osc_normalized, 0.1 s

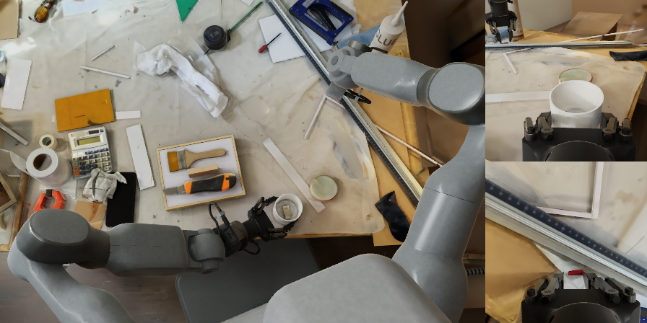R 587 -476 12, 31 -35 -88, 74 67 0, 31. L 275 -152 22, 14 -86 -48, -99 -16 0, 71. Camera 127 41 1193, 26 -11 -96, -38 -93 0

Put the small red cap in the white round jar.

[0.000, 0.000, -0.005, -0.002, 0.000, -0.004, 1.00, 0.000, 0.000, 0.000, 0.000, 0.000, 0.000, 0.31]
